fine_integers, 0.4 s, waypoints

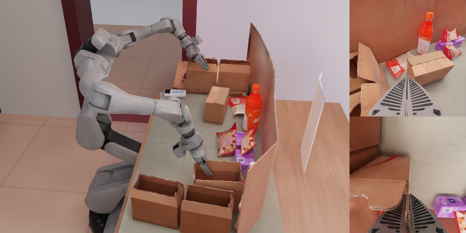R 553 -376 146, 43 1 -90, -4 100 -1, 7. L 515 484 236, 65 -35 -68, -48 -88 0, 0. Camera 510 -1555 1256, -8 82 -56, 100 10 0
55276,-37575,14578,-571,27004,-30,701,51467,48447,23592,26257,-6682,11579,0

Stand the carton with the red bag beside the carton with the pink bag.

49492,-23017,17015,-4288,27025,-183,0,51467,48440,23590,26259,-6689,11591,0
